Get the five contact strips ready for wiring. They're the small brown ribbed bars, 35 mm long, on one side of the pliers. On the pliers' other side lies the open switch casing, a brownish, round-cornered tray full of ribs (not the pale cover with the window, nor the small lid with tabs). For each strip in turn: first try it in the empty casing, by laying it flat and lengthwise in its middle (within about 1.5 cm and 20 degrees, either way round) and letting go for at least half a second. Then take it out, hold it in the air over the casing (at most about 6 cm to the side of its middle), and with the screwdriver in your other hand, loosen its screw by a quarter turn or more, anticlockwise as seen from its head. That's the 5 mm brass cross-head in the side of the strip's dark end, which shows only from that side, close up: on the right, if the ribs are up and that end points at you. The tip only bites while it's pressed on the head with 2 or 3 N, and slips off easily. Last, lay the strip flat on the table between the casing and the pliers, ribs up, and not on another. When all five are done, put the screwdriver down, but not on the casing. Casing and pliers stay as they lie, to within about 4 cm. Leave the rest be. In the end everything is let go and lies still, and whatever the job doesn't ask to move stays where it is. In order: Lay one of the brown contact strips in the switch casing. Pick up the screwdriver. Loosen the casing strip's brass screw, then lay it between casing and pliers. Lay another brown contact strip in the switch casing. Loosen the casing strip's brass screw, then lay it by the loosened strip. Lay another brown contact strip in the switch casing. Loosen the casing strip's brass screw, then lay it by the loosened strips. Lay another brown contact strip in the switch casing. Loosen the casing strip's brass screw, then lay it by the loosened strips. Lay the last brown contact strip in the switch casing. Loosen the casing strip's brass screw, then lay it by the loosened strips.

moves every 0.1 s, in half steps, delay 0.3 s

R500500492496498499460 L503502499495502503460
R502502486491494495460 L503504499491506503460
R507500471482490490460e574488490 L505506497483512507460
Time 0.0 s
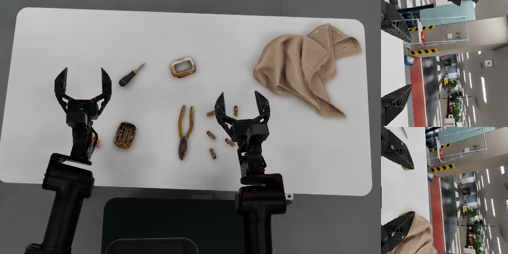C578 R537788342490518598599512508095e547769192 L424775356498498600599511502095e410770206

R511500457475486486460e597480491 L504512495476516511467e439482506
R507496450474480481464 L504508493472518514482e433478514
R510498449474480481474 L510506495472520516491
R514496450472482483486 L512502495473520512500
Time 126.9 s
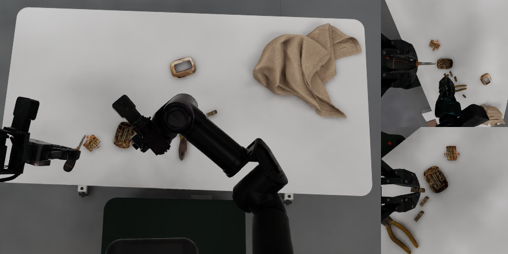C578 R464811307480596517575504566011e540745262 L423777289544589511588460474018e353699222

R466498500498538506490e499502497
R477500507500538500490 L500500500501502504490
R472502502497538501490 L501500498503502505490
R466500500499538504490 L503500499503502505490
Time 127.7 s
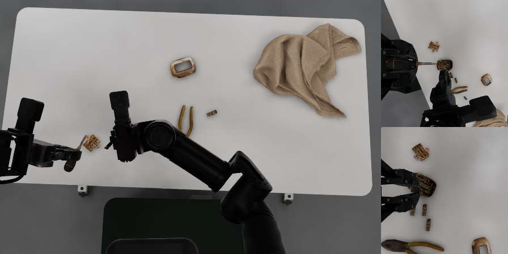C578 R453812308490596525599507513011e533750257 L423777289540591513589464472018e354699222

R496520501500506500490e503482518
R499516504e507480519
R504516508
R505516506500504500490
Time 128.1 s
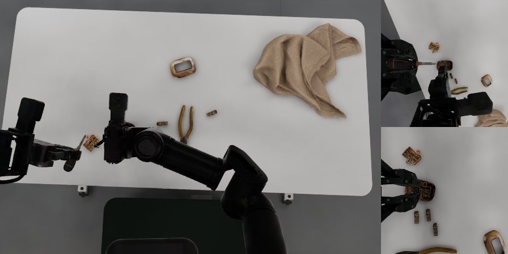C578 R450814308494596526600507497011e532748260 L422777289539591513590465472018e354699222

R503510503
R497510501e505482516
R496512501e507478519
R505506510503500499514
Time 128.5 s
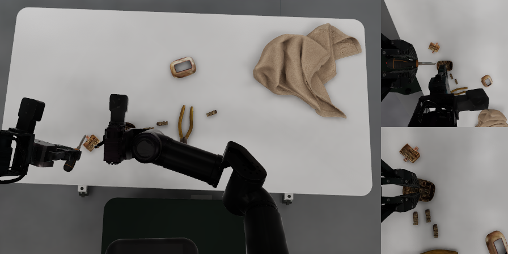C578 R450817308495596526600506496011e532745262 L422777289539591513590466472018e354699222

R504504508502500501509
R503500505501500503507
R503500505e506492508
R501500504e502492507
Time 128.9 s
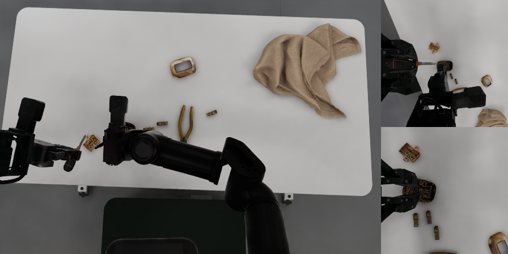C578 R449819308495596526600506496015e532743264 L422777289539591513590466472018e354699222

R501500504
hold
hold
hold
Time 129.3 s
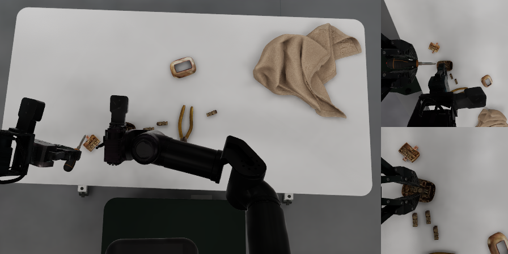C578 R449819308494596527600507496019e533742265 L422777289539591513590466472018e354699222

hold
hold
hold
R499500497
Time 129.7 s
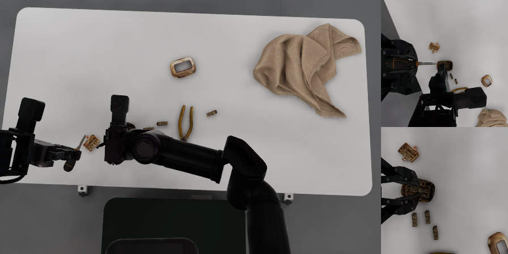C578 R450819308494596527600507496019e533742265 L422777289539591513590466472018e354699223

R499502497
R499502497
R499502497e498486512
R499502497498500499481e498486512
R501502498501498498481
R499502497500500500487
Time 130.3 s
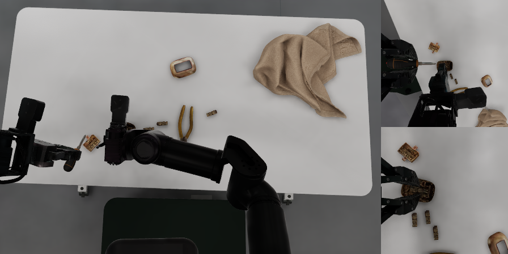C578 R450819308494596527600507496019e533742265 L422777289539591513590466472018e354699223

R499502497500502500489
R499502497498502499489
R499502496498500499489
hold
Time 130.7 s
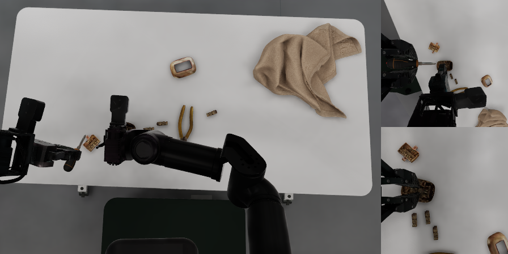C578 R449819308494596527600507496012e533740266 L422777289539591513590466472018e354699223

hold
R499490497
R499478497
R499464504509492505490
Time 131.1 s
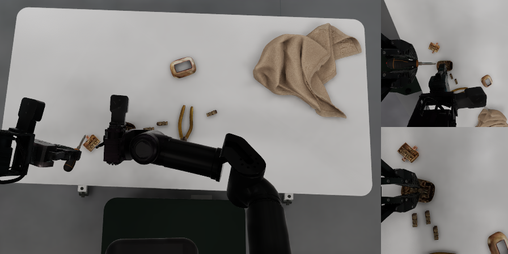C578 R449819308495596527600507496012e533740266 L422777289539591513590466472018e354699223

R499456510515486511490e543478518
R499460510519478512490e555476517
R500464513525474514490
R501468509525474514490
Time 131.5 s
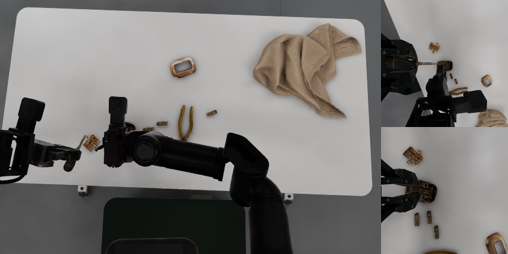C578 R449816307493596527600508498012e535740267 L422777289539591513590466472018e354699223

R502470507523474514490
R499468510524474516490 L502500501501500503490
R501468511525474514490 L504500501503500505490
R501470509525474514490 L508500500503502509490
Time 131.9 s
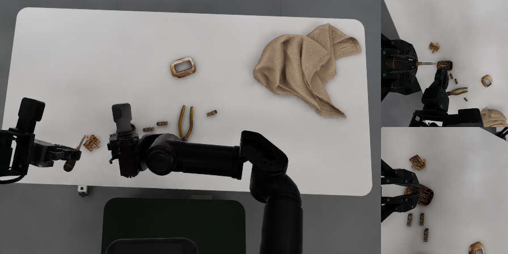C578 R448809308475588540596518520012e547737268 L422777289539591513590466472018e354699223

R499468510524474516490 L510502503506504514490
R501470509525474514490 L513502504507504517490
R501470511525474514490 L514502502507504519490
R499470510525474514490 L515502500507504519490
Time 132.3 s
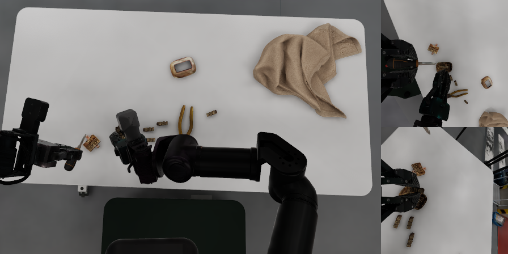C578 R447804309459578547589523540012e556735268 L423777289535593515591470471018e354699223

R500468513525474514490 L515504500507504519490
R498468512523474514490 L515504500507506519490
R498468514525476514490 L516504503507506519490
R498466514524474516490e530500484 L516502503507504519490
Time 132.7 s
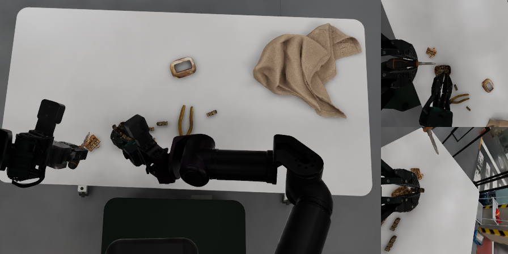C578 R445799309439563549574523563011e566733266 L425777291521596520594486467018e355699229

R500470513522474515490e526502485 L515502500507504519490
R500470519524478516490 L515504500507504519490
R497470516525476514490 L515504500507504519490
R498474514523476514490 L513504504505504516490
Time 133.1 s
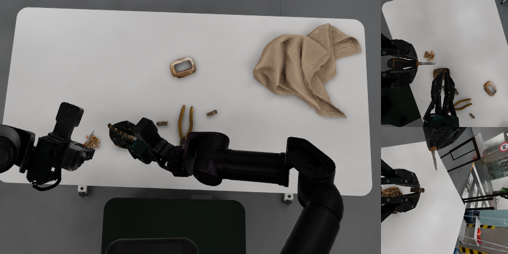C578 R444793310425549544558519579011e572732264 L428778292510597524594499465018e358699235

R498472518521480513490 L511506506503504511490
R500482515514486509490 L507506504501502509490
R499488510511492506490 L505506506
R496486507509494505490 L504506508
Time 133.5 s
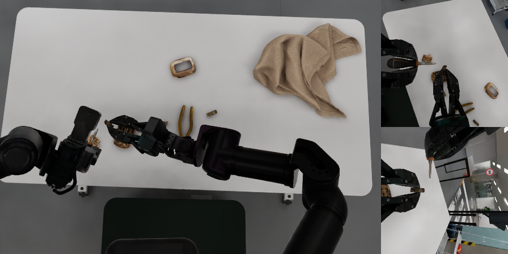C578 R442787311412533535540511591011e574732262 L430777293498596529592514463018e361699243

R495486503507492504490 L501506511
R496486505507492504490 L503506511
R496488507506496502490 L503506509e508484513
R496492505 L501506509e507482511
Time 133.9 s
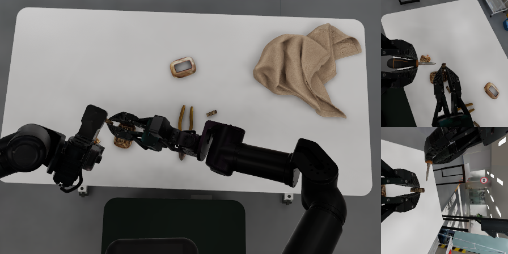C578 R442785313408525530532505595011e574733262 L432778295495595530591517462018e364699247

R497490503 L496502507
R497490503
R497490503
R499492504
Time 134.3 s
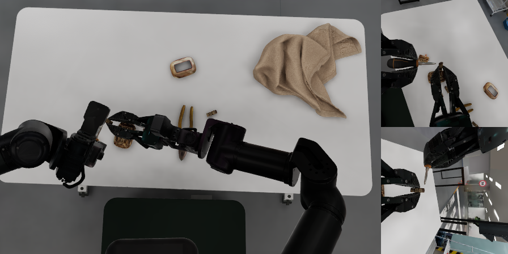C578 R442785313407524528529504596011e574733262 L433779297495595530591517462018e365697249

R499494502
R499496502
hold
hold
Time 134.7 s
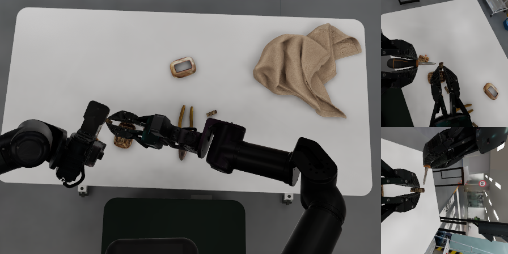C578 R442784313407524528529503596011e574732262 L433779297494595530591517462018e365697249

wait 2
L499496502
L501494503
L503492505
L502494507
L502496507
L505498506e506484508
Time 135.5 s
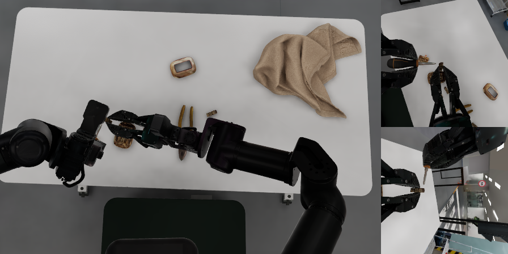C578 R442783313407524528529503596011e574732262 L433779298494595530591517462018e365697250

L505498506e506482508
L501500504
L501500503
L503500503
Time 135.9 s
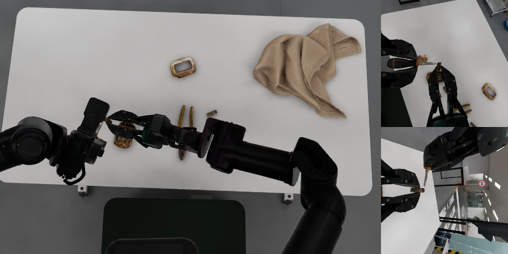C578 R442783313407524528529503596011e574732262 L433778299495595530591517462018e366696251

L503500503
L504502501
L504502501
L503502503e506486506
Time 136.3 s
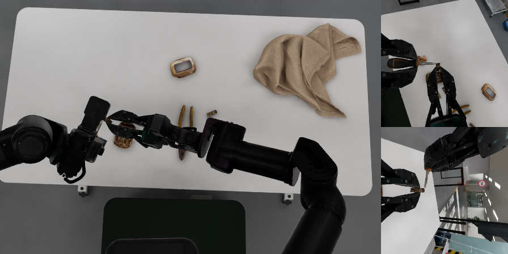C578 R442783313407524528529503596011e574732262 L433778300494595530591518462018e366694251

L503502503e506484508
L503500505
R497498497 L505500506
R497498497 L505500506
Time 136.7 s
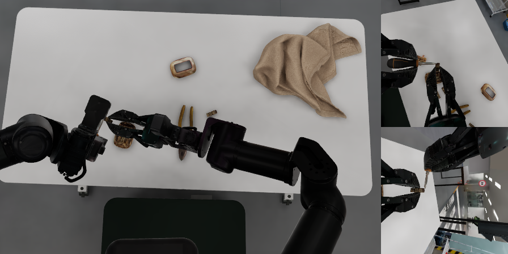C578 R442784314407524528530503595011e574732262 L434778301494595530591517462018e367693252

R497498495 L503500503
R495496494 L503500503
R495496494
R495498494
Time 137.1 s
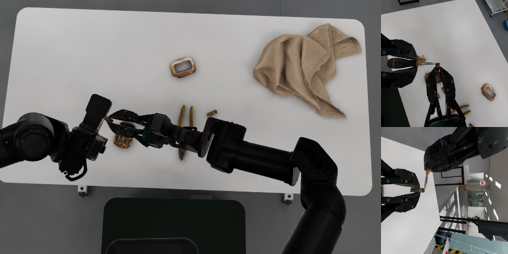C578 R442784314407524529530503595011e574732262 L434778301494595530591518462018e367692253

R495498494
R495496494
R495498494
R495498494
R495496494
R495496494
R495498494
R495498494
R497498495
R497498495
R495498494
R495498494 L499498496
R497498495 L497498489
R497498495 L493496481499498491490
L493496477494498486490
R501500504 L492498479494498486490
R507504511 L495498482497500495490
R507506511 L494496486503502505490
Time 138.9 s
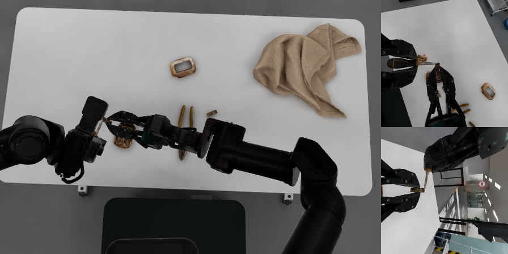C578 R441783313407523527529503596011e574732262 L433778299497596529592514463018e365693250

R506506508 L500498494505504512490
R505504506 L503502503504502514490
R503504503 L506504506501502509490
R503502503 L505506506
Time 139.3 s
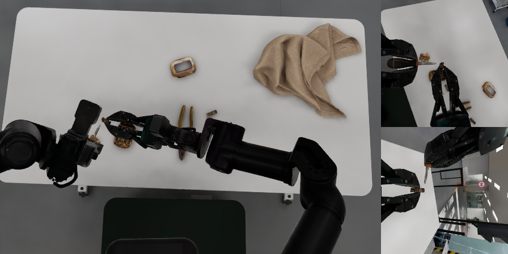C578 R441783313407523527529503596011e573733263 L432777296499596529592512463018e363693246

L501504503
hold
hold
hold
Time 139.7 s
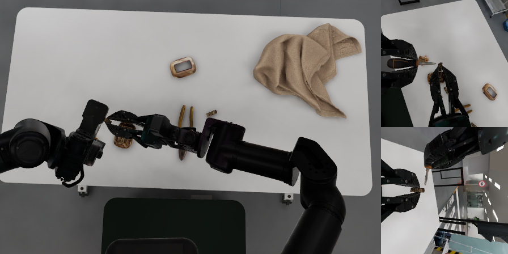C578 R441783313407524528529503596011e573732263 L433778298494595530591518462018e365693250

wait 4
L499500502
L501500504
L500500506
L501500509
L504502508
L502502507
